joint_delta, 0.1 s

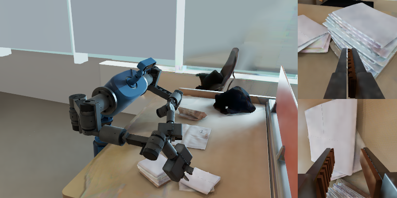R joints 47 52 -40 120 73 11, 731 -355 95, 29 48 -83, -14 -83 -53, 25. L joints -27 92 -80 -40 25 -35, 553 -161 94, 35 -85 -41, -93 -38 0, 0. Base. Camera 1067 -1367 844, -44 83 -34, 88 47 0

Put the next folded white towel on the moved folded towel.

done
